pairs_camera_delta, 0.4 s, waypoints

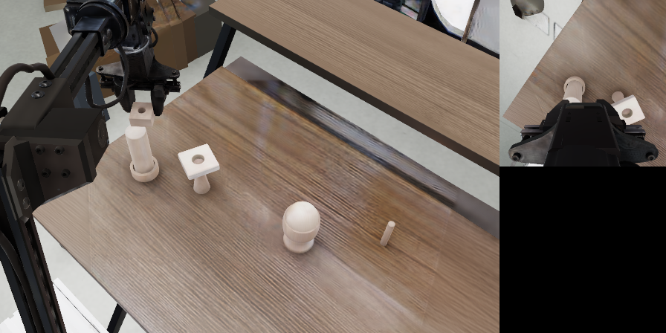R -138 -84 651, -1 61 79, 100 6 -3, 28. Camera 596, 0 -61 -79

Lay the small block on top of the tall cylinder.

position x=-14 y=+7 z=+15 rotation rx=-0.4 ry=+1.0 rz=+0.5 grip=-15
